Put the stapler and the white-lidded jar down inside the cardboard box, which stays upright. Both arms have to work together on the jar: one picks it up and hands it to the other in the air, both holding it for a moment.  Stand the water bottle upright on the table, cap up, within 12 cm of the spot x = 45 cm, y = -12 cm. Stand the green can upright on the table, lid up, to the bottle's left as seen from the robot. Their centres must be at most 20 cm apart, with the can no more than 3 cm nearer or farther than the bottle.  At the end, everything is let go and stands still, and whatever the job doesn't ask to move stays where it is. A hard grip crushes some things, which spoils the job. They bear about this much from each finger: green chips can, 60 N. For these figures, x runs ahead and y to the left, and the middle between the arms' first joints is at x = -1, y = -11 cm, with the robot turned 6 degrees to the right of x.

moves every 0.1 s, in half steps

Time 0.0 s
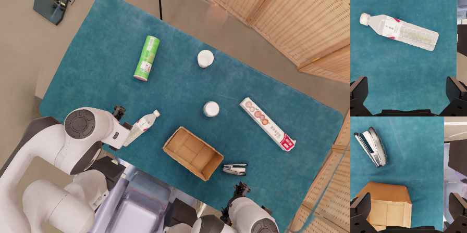C588 R551727183498600495449495414085e490638086 L446725250500600499446499416085e383638151

R510528506500494500500
R521554513500486500500
R527574515500482500500
R532594515499478502500
R535602514499476502500
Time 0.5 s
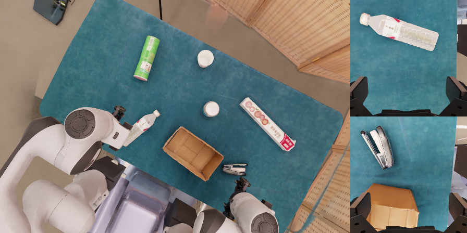C588 R555735186499600497455497411085e494636091 L446725250500600499446499416085e383638151

R535604514499476502500
R535604514499476502500
R535604517499474502500
R533602517497474500500
R534604519497474500500
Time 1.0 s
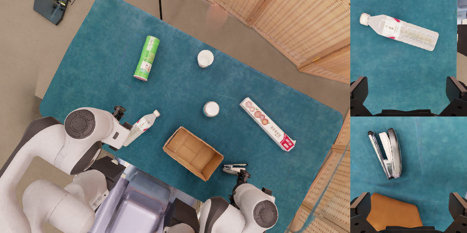C588 R562752189500600498468498405085e503632104 L446725250500600499446499416085e383638151

R534604519497474500500
R534604519499474502500
R534604519499474502500
R536604520499474502500
R537600524499474502500
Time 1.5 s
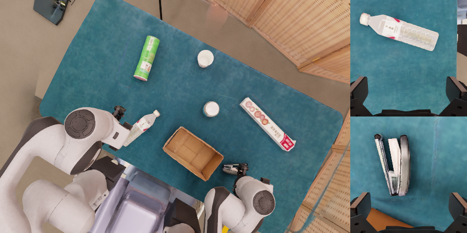C588 R567769192501600499482499402085e514631120 L446725250500600499446499416085e383638151

R527574521499482502500
R526568522499484502500
R523562520499486502500
R523558520500486503500
R518550516500488503500
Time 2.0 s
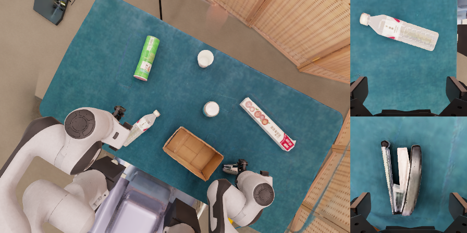C588 R572779195501600499492499400085e521634132 L446725250500600499446499416085e383638151

R518546513499490502500
R515540510500492500500
R513536509500492500500
R512534508500492503500
R512532508500494503500
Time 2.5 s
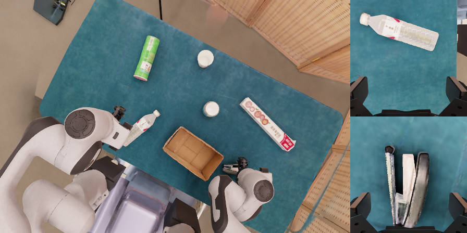C588 R574784196501600499496499400085e525636138 L446725250500600499446499416085e383638151

R512530508499494502500
R512530508
R509528505500494500500
R506522505
R505518504
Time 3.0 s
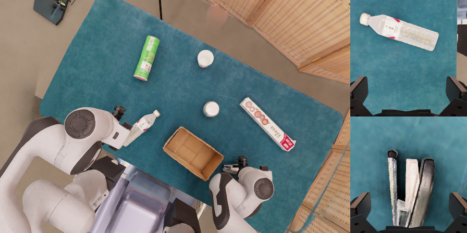C588 R575787197501600499499499400085e527637141 L446725250500600499446499416085e383638151

R503514503
R503510503
R502510501
R502510501
R502510501
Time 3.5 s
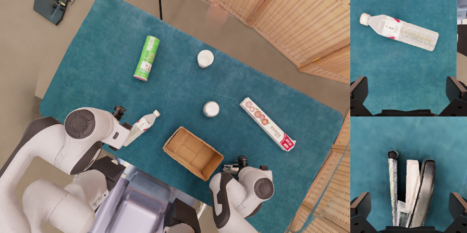C588 R575788197501600500499500400085e527638142 L446725250500600499446499416085e383638151

R502508501
R502506501
hold
hold
hold
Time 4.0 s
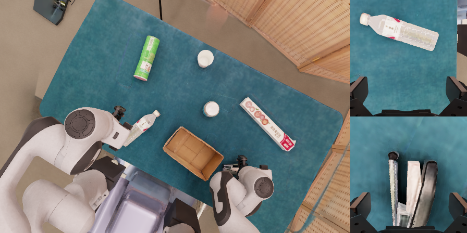C588 R575789197501600499500499400085e528638144 L446725250500600499446499416085e383638151

hold
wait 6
R495518496500500500493 L525516508495498493500
R491540495500500500493 L550530519492498485500
R491554492500500500495 L561540524490498481500
R491548489 L573550528487498478500
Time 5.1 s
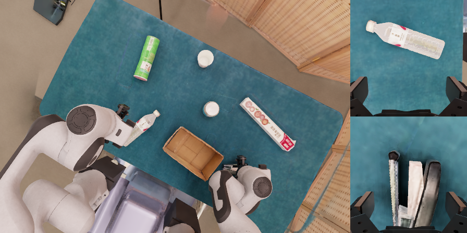C588 R575793198501600500500500400078e529639146 L451728252506600498447501415085e385636155

R492534491 L582554531485498477500
R495518493 L588554533484498476500
R498506496 L589554534482500474500
R500502497500500500460 L589554537482500474500
R500502497500500500460 L590556540484500473500
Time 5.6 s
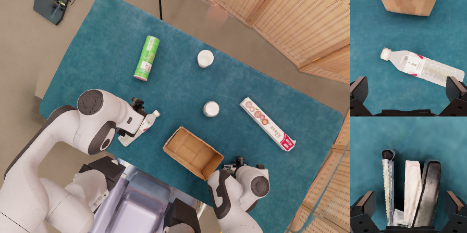C588 R574796197501600499500499400070e531641148 L466737256521597489449501414085e392632170

R500504497500500500460 L588556541485498474500
R498504499500500500460 L588556541485498474500
R498504499500500500460 L588556541487498475500
R495504496499500502460 L587556540487498475500
R495476496499500502460 L588558541487498475500
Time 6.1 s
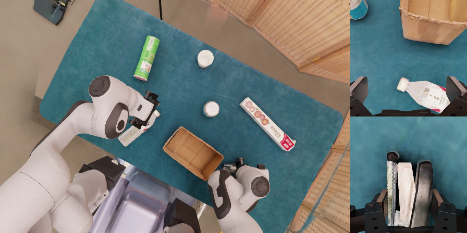C588 R575795197501600500500500400044e531641147 L481746262537591480452501412085e403631185

R495446496499498502460 L587558543487498475500
R495420496499498502460 L586558545488498477500
R494392498499496502490 L587560546490498475500
R494374498500494500490 L587560546490498475500
R491368495 L588560544490498475500
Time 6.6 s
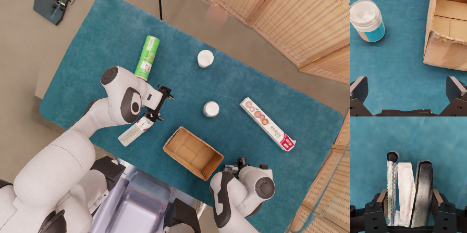C588 R575785198500600500502500400044e526637140 L496755268552582475454501411085e416635199

R477370496498494499490 L588560541487500475500
R466376497 L591560538485500474500
R457382498498496499490 L592558537485500474500
R448388500498496499490 L591558538487500473500
R443390501497494497490 L591556538487500473500
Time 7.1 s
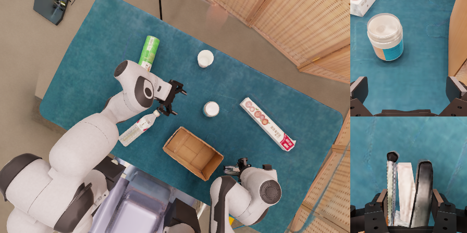C588 R570767201499600501507501400044e517632126 L510764273563571470457501410085e428643212

R441392502497494497490 L588554539485500471500
R435400505498496496490 L578548535487500475500
R431404510498496496490 L569542533488500477500
R428410510498496496490 L559536530491500479500
R421424512497496497490 L543522521493500484500
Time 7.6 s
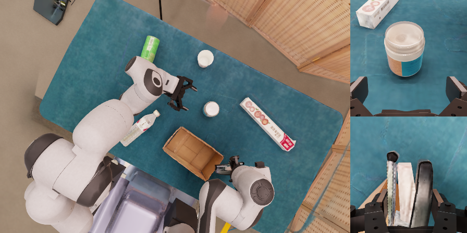C588 R558753205499600501513501401044e509631115 L522772278572561466458500409085e435652223

R418436516497496497490 L528512513496500489500
R415444519497496497490 L516502509497502492500
R411458524 L512496505498502493500
R414466524498498499490 L509496502498502493500
R422472520 L507498501498500493500
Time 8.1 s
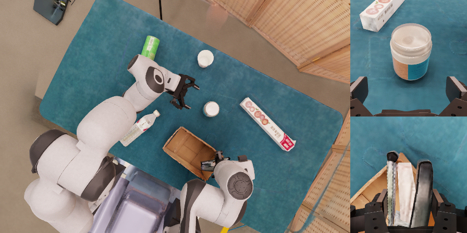C588 R543748210500600500518500402044e505631111 L524773280573559465457500410085e437654225

R436474516 L506502500
R457474508497502500490 L503504500
R466474505
R472474505
R472474505
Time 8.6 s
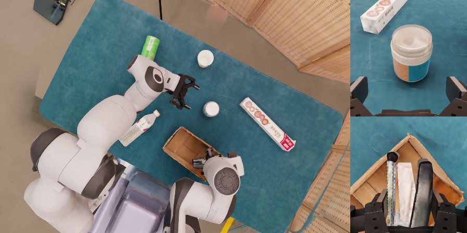C588 R535747213500600500520500402044e504631111 L525773280574557465457500410085e437655226

R472474505500504500490
R474476506
R474476506
R476476506498504499490
R476474506
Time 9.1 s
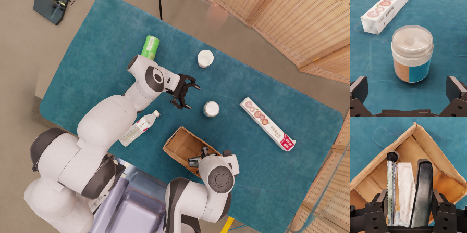C588 R531747214500600500521500402044e504631111 L525773280574557465457500410085e437655226

R483476504
R489476504
R493476502
R494476500
R494476500
R494478500
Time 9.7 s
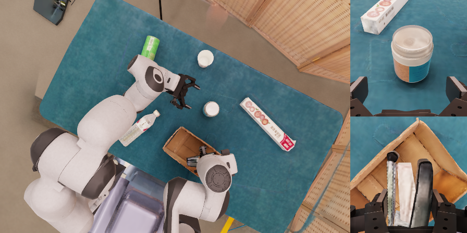C588 R530747214501600500520500402044e504631111 L525773280574557465457500410085e437655226

R496480499
R497484497
R501490496
R504496495
R504500495
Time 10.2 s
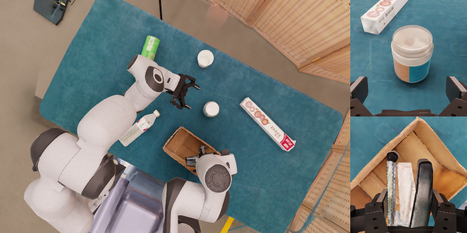C588 R529744215500600500519500402044e504631110 L525773280574557465457500410085e437655226

R505502497
R503504497
R503504497
R501504498
R501504498
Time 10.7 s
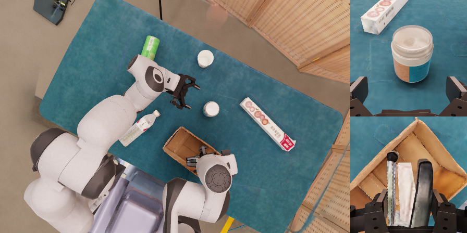C588 R529744214501600499519499402044e504631109 L525773280574557465457500410085e437655226

R501504498
R500504497
hold
hold
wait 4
R499530502502496501490 L517514486
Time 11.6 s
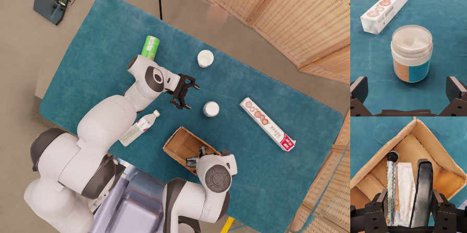C588 R529745214501600499519499402044e504631110 L525773280574557465458500409085e437655226

R496560502502492501490 L533532473
R494582500502488501490 L545544462
R496600502500490500490 L559560461
R499606504500492500490 L567572465
R501606508499494502490 L570576473
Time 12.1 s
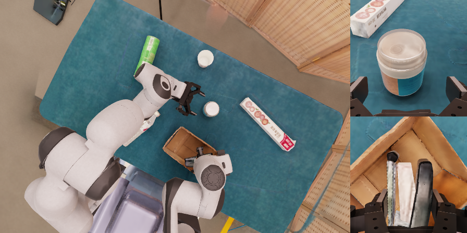C588 R528758212501600500522499402044e506631116 L532779272575556464458499409085e441658226

R502608510 L572574483
R502608513 L572572490
R502608513 L572568493
R504608511 L558556500
R504610511 L544544504
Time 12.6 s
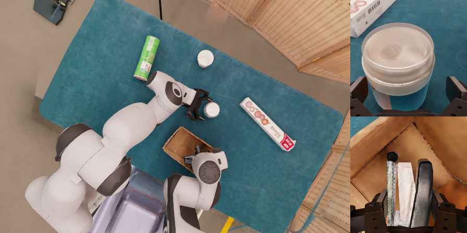C588 R528776213501600499524499403044e511632132 L542788266574556464457498410085e447664227

R505610510 L532534509
R505600510 L524526512
R508590509 L520520514
R507568511 L517518514
R508552515 L516516512
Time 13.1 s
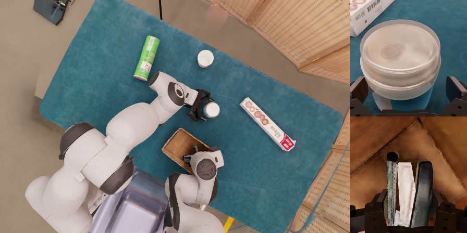C588 R528791211501600499524498403044e516637145 L544790266574557464457499410085e448666228

R508532518 L516518512504500501460
R507520519 L516518509504500501460
R507512519 L512502505502500501460
R507510516 L509482502502500501460
R505502515503502500522 L502450501500502500460
